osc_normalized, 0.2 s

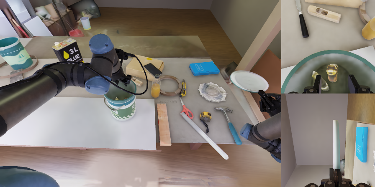R 469 -608 222, 100 9 -1, 0 -1 -100, 3. L 531 114 236, 37 -10 -92, -27 -96 0, 46. Camera -1 3 746, 67 1 -75, 0 -100 -1

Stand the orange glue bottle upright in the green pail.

[0.000, 0.000, 0.000, 0.000, 0.000, 0.000, 1.00, 0.046, -0.108, 0.218, -0.001, 0.005, 0.025, -0.05]
